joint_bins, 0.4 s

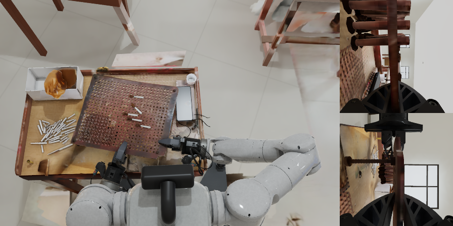R joints -25 -36 -35 -106 -45 -4 -45, 283 26 145, 16 99 1, 0 -1 100, 8. L joints 148 -92 -100 -121 -85 26 -30, 275 173 137, 95 -31 0, 0 1 100, 6. Camera -49 -5 1299, 36 0 -93, -2 -100 0

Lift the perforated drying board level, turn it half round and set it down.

129 126 128 118 129 133 136 0 121 148 111 129 109 152 135 0
